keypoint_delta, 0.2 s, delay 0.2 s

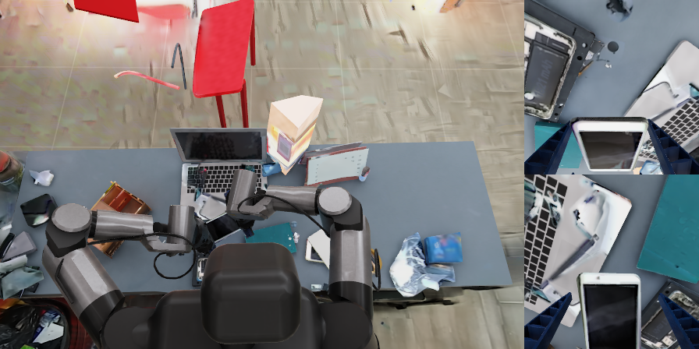R -78 1235 367, -8 99 8, 47 11 -88, 100. L -178 1237 314, 10 98 18, -52 -11 85, 79. Camera 1351, 0 92 39, 100 0 0

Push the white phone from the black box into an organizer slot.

R553492488524498519470500489 L475515478494503463481494559
